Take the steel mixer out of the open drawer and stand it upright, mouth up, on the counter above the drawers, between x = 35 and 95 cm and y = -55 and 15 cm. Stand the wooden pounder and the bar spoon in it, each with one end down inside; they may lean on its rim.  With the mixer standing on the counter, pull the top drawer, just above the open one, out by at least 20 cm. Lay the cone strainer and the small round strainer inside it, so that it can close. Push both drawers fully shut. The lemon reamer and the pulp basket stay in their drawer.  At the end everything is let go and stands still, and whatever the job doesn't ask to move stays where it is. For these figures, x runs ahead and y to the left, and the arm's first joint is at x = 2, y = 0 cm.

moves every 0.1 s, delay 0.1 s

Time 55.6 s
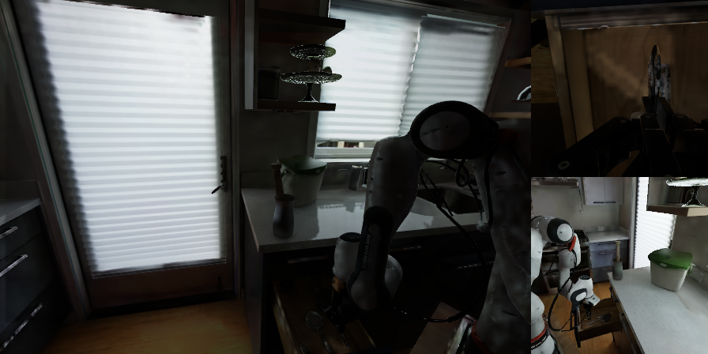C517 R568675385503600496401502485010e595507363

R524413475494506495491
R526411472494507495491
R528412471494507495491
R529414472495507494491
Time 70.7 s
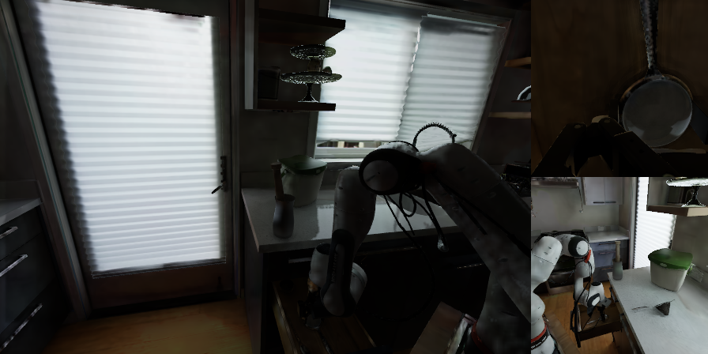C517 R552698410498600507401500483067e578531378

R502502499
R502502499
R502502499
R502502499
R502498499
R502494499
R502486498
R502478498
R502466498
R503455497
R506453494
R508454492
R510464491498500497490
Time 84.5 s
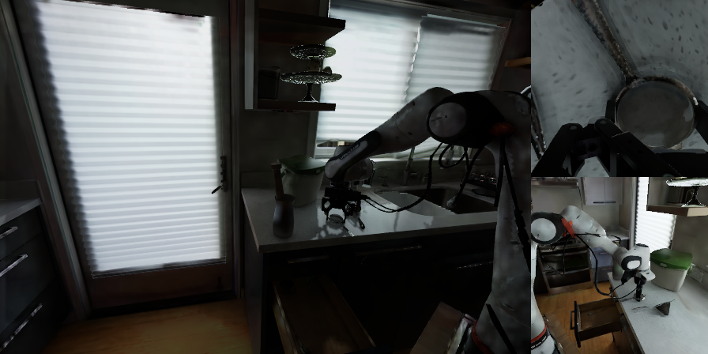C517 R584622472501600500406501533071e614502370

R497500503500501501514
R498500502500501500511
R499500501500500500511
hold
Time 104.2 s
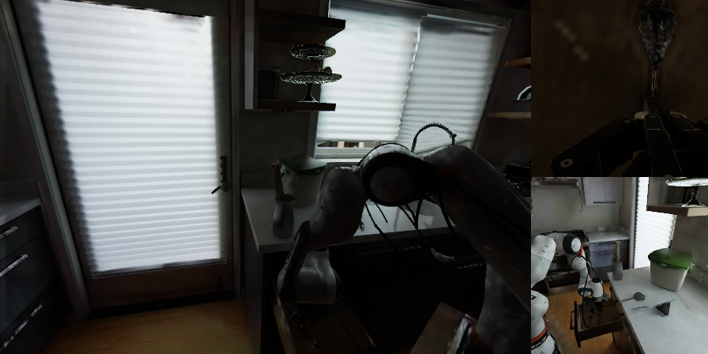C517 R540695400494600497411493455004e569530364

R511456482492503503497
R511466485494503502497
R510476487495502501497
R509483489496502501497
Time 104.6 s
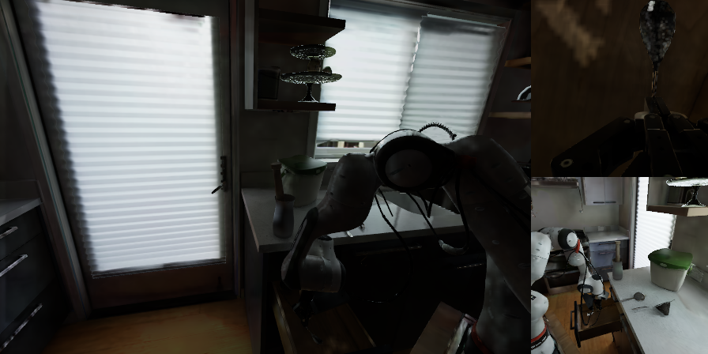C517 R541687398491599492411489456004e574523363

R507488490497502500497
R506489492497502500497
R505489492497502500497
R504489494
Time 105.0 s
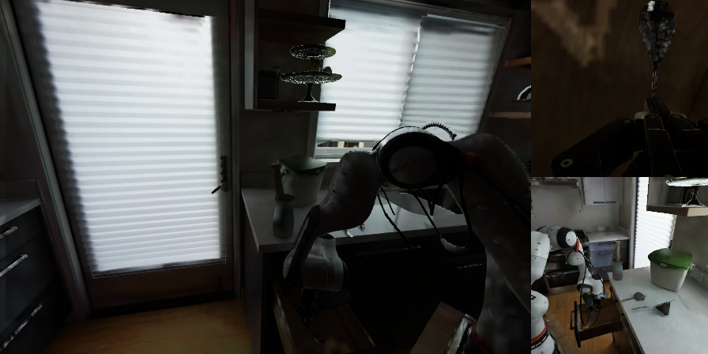C517 R542686397491599491411488457004e575521362

R503491496
R501494497
R501498498
hold
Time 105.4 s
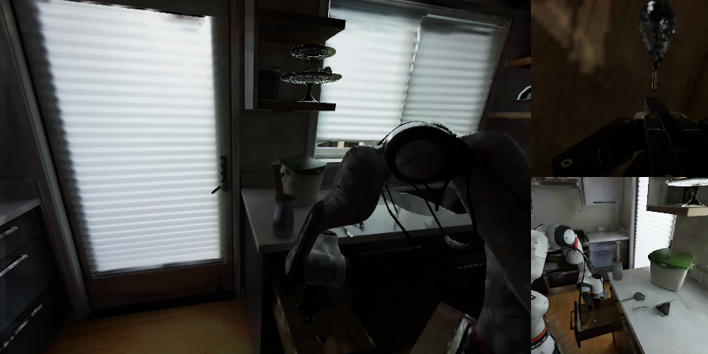C517 R543683396490599489410486459004e577519361

R500503500
R500503501
R500503502
R500503503
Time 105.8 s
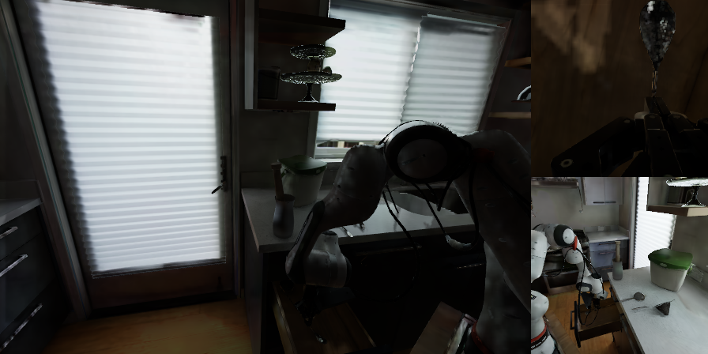C517 R543682395490599489410487459004e577518360

R500503503
R500503502
R499503501
R499503501
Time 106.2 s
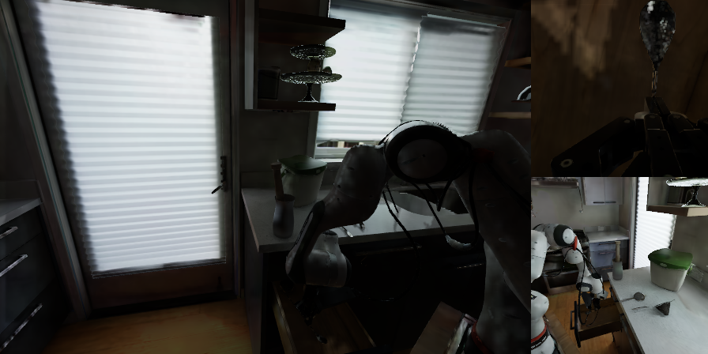C517 R543682395491599489410487459004e577518361

R499503501
R498502502
R498502502
R498501502
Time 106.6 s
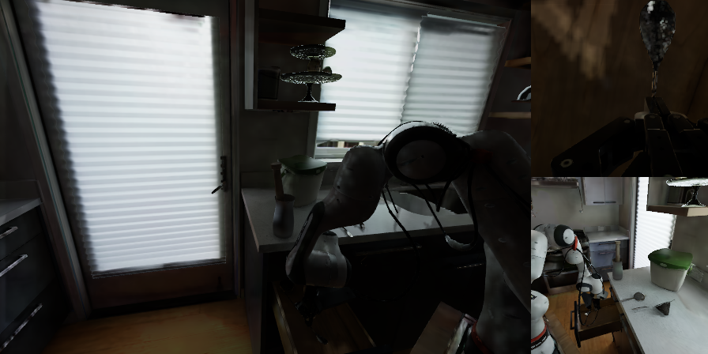C517 R543683395491599489410487458004e577519361

R499501501
R499500501
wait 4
R502490494496501501497
R503480489491503501497
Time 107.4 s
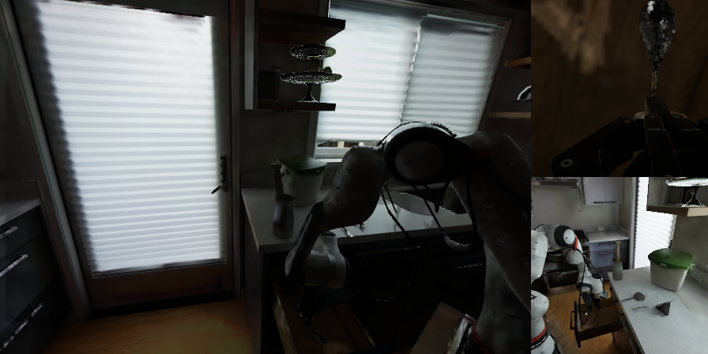C517 R543683395491599489410487459004e577519361

R505460477482506502497
R508440468475508503497
R510424462471510504497
R512416458470511504497
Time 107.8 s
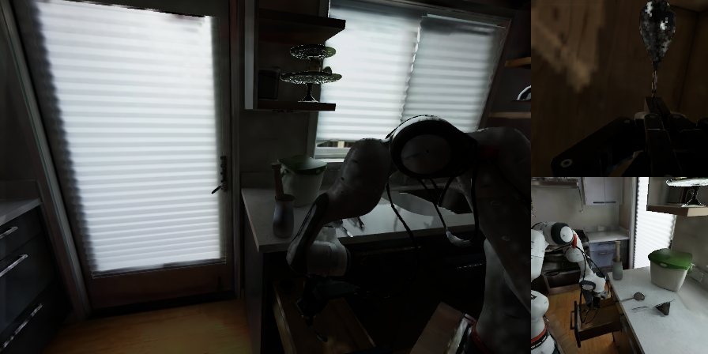C517 R543677391490596474408481466004e582514360

R512412459470512505497
R512413460470513504497
R510413467471514504497
R508413473472515504497
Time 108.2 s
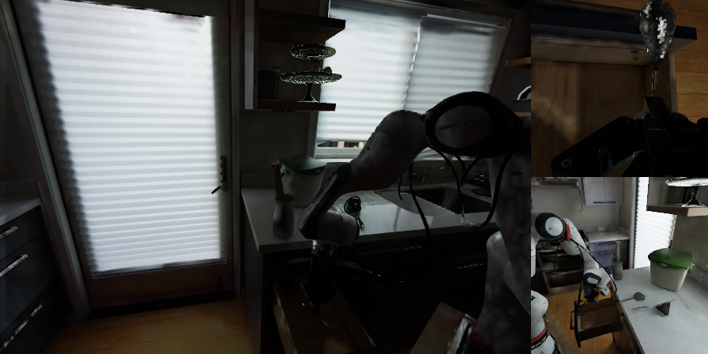C517 R544654381481584449406470486004e597503358

R505413483474517504497
R503413490475518503497
R500414499478519503497
R497414505479520503497
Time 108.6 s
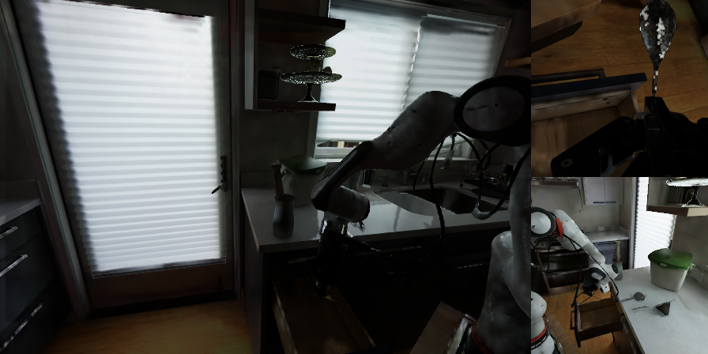C517 R545632378469568433406468511004e610497355

R492414512481521503497
R489414516482522503497
R486414519482522503497
R485414519482522503497
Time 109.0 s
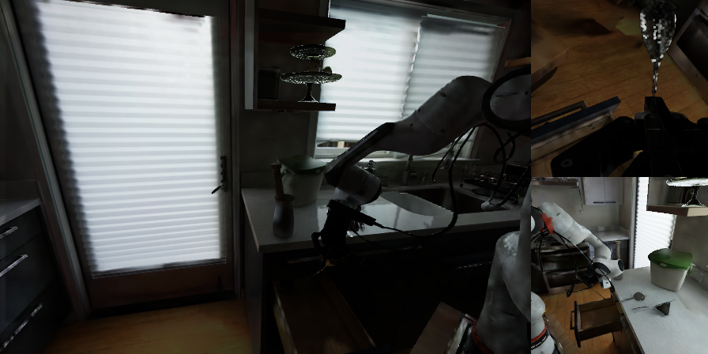C517 R545610383455556430411472535004e620494351

R485414520482522503497
R485414520482523504497
R486413521482523504497
R487413520482523504497
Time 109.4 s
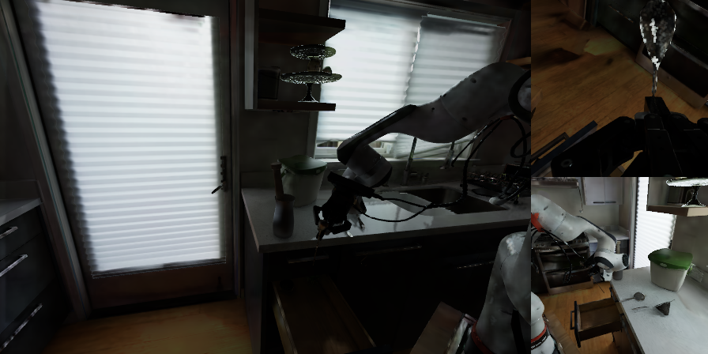C517 R541589390440545434421480558004e628492346

R488413520482522504497
R488413520482522504497
R488413521483522505497
R489414522483522505497
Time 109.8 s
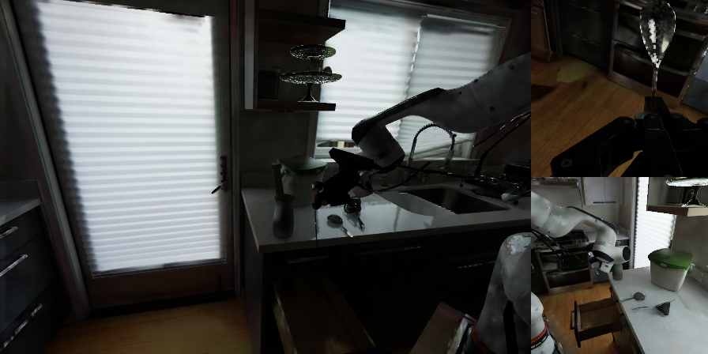C517 R538567398426535443437491577004e636491340

R489416526483522505497
R488419530484523505497
R486424536486524506497
R484428540487524507497
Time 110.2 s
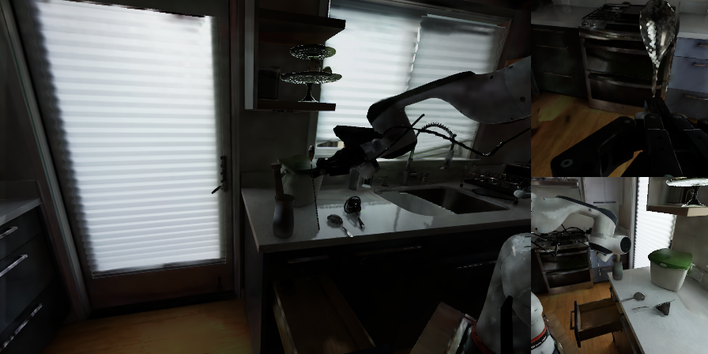C517 R536544407414525456455503589004e643491333

R482436547490524509497
R482443553491524511497
R481455562495523513497
R481465568498522514497
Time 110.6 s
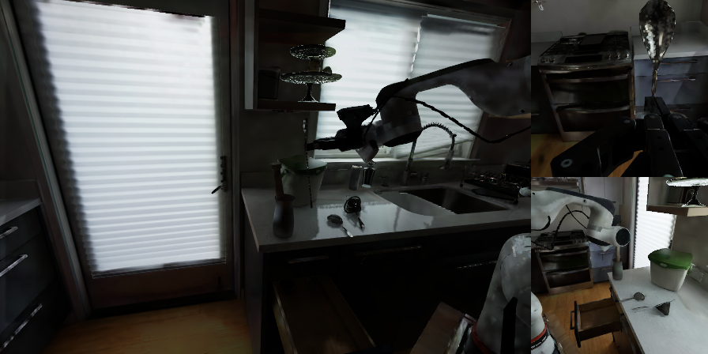C517 R532527421404515476477509597004e644492331

R481476564500519513497
R481484559502516512497
R483490546503512509497
R486491536503509507497
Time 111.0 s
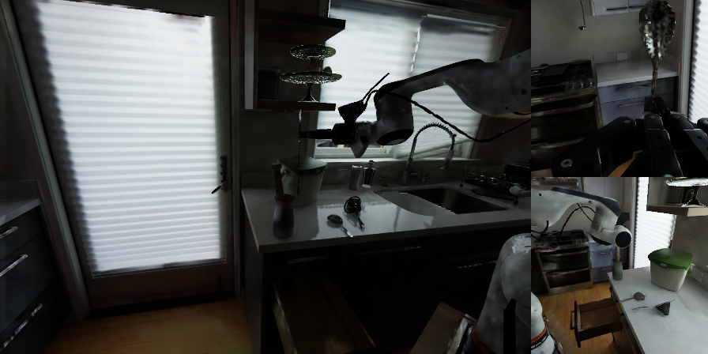C517 R528520437400504493494511599004e641491334

R489491523503506505497
R492490514503504504497
R493491508503503504497
R494491506503503503497
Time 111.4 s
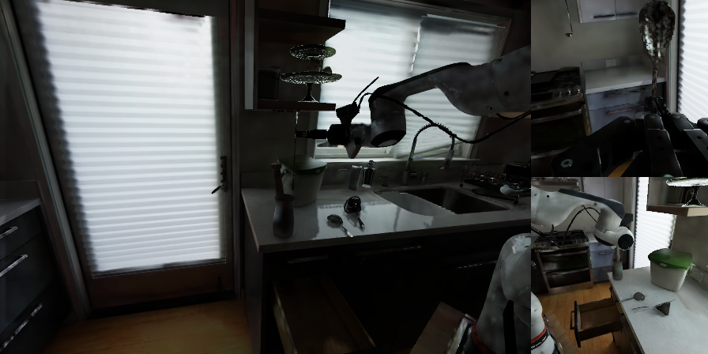C517 R527521443400501498498510599004e638491337

R495492505503503503497
R495492505503502503497
R495493504503502503497
R497496503
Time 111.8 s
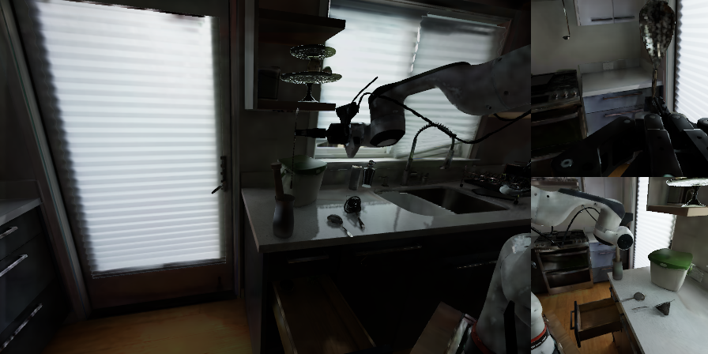C517 R526519444400499499499509600004e637491337

R498499502
hold
hold
hold
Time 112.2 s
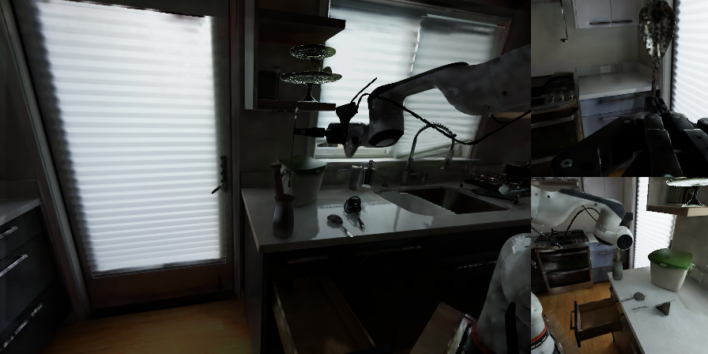C517 R525518445400498500500507600004e637491338

hold
R500505499
R500511499
R500521498
R500531496
R501539494
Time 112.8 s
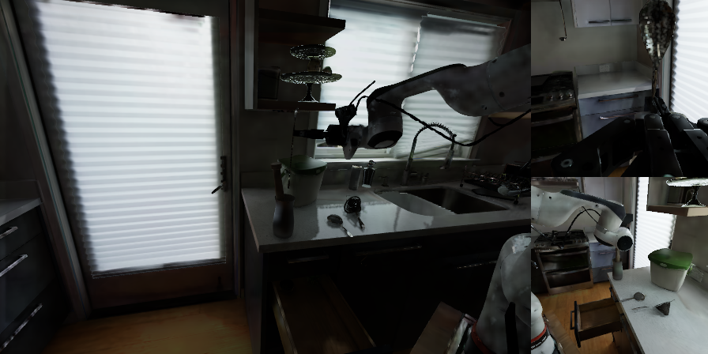C517 R525521445400499501501507600004e636491339

R502543493
R503545491
R503546490
R504546489499497502497
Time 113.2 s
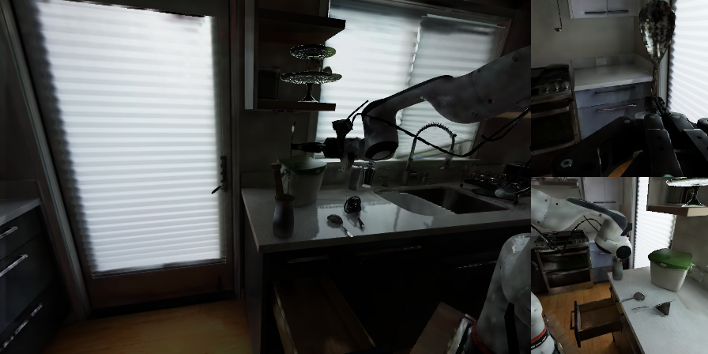C517 R524534445400500502502507600004e634491341

R505547489499497502497
R505546490499497502497
R505546490499498503497
R505542490499498503497
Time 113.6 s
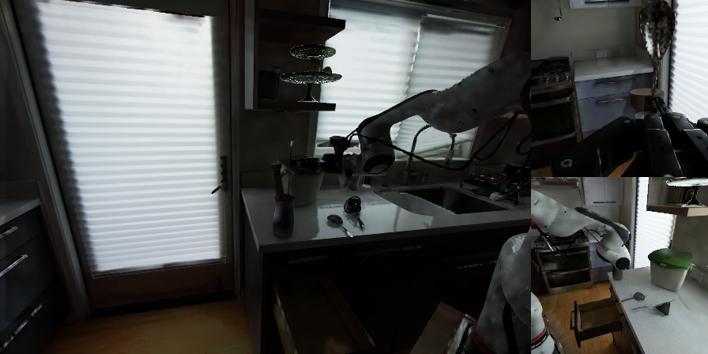C517 R523549444400502502502507600004e630492345

R505538490500498503497
R505530491500498503497
R505523492500498504497
R505516493499498504497
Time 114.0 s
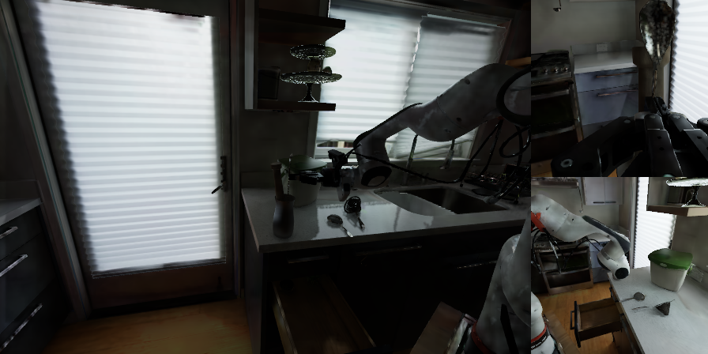C517 R523561443400502501502507600004e626493349

R506511493499498504497
R506507494499498504497
R507504494500498504497
R507501494500499504497
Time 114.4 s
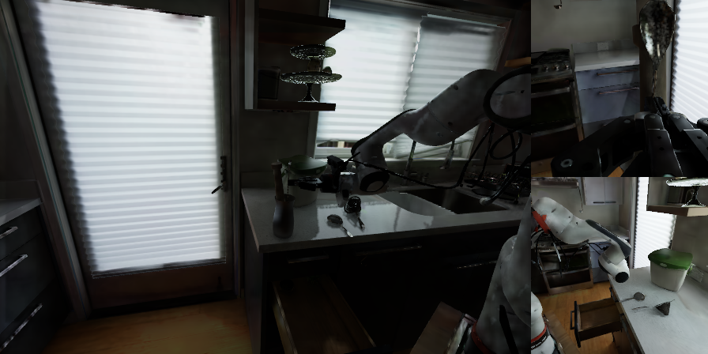C517 R523566443400502501501507600004e624493352

R507499494499499503497
R507497494499499503497
R507496493499498503497
R507496493499498503519
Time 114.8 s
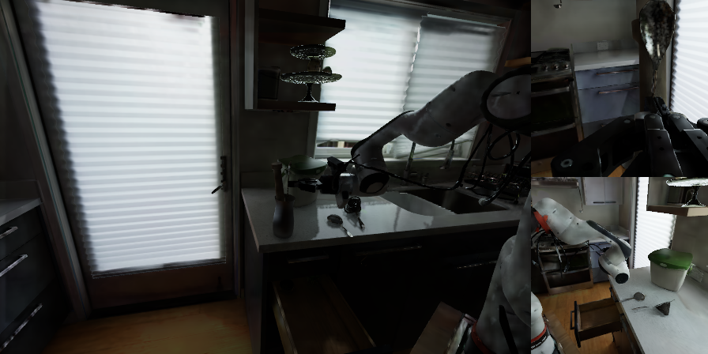C517 R523567443400502501501507600004e623494353

R507496493499498503519
R507497494499499503516
R505498495500499502507
R504499496
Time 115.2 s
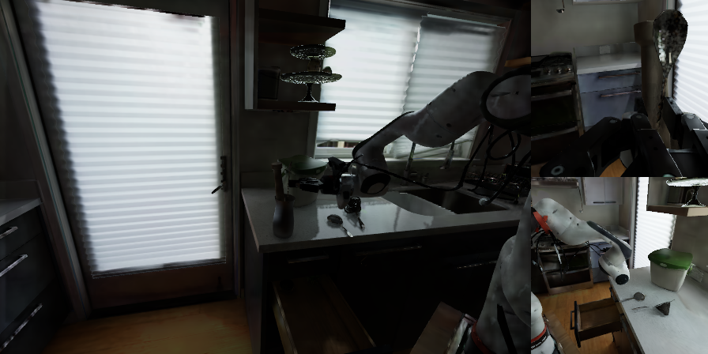C517 R524567442400499500500508600023e623494353

R502498497
R501498498
R500498498
R500499498
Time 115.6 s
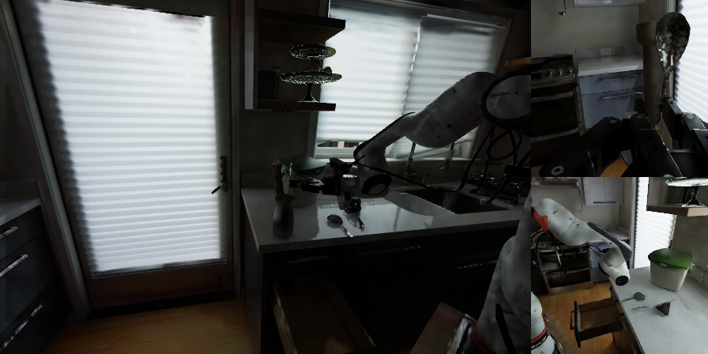C517 R524566441400498500500507600023e624494353

hold
hold
hold
hold
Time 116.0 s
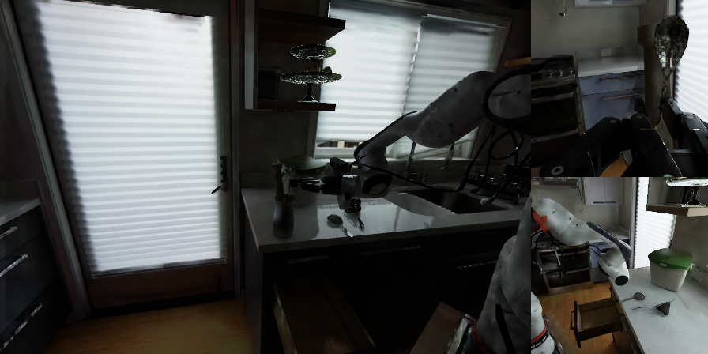C517 R525566441400498500500507600023e624493352

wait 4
R509501500
R518501500
R536501501
R551499501
R557499496501498499500
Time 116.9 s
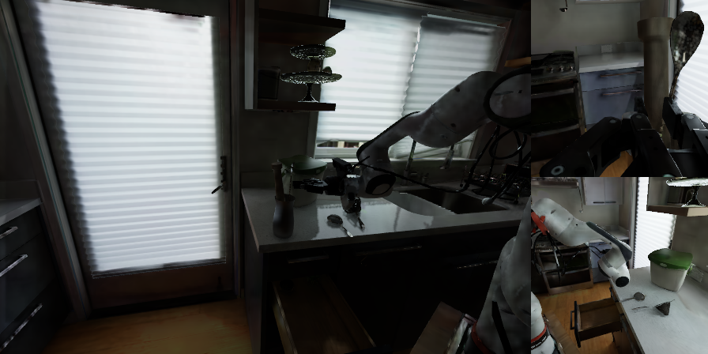C517 R529567441400500499499507600023e626493352

R558500490502495497500
R547504478506490491500
R538507469510485487500
R526510463513481483500
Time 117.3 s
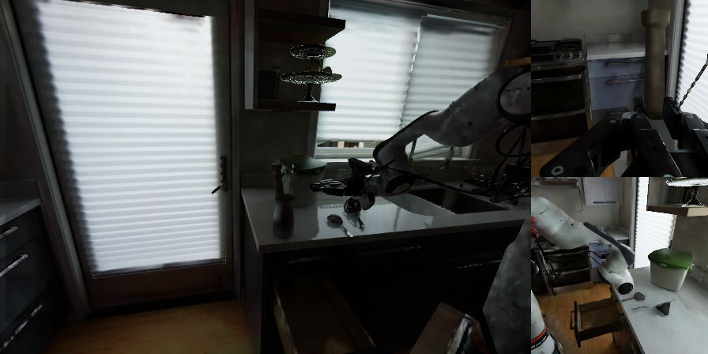C517 R546570438400507493493503600023e631492349

R520511460514479482500
R517513461515478480500
R516515464516479479500
R514515467517479478500
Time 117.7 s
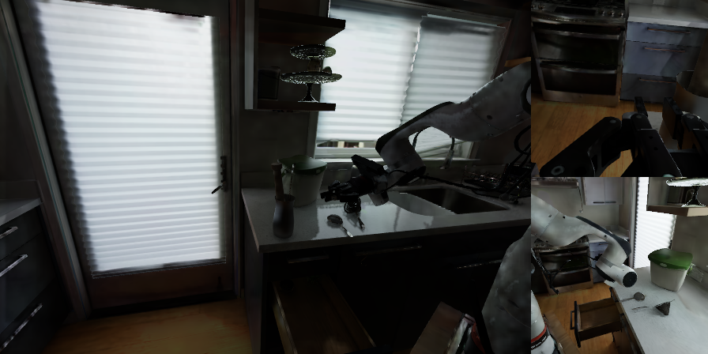C517 R553574424408527473470493595023e636491343

R514516469518479478500
R514516469518480478500
R514516469518480478500
R514518468517481478500
